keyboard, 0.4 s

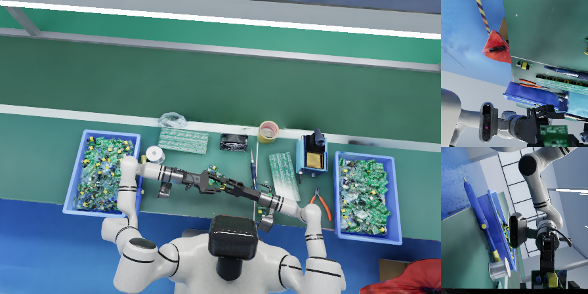R 26 1004 177, -94 5 34, 4 -97 26, 59. L 2 1001 175, 96 25 -16, 9 26 96, 35. Camera 1166, 1 95 31, 100 -1 0

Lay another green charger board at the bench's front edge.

R> r2 w1 x59 L> f1 x35
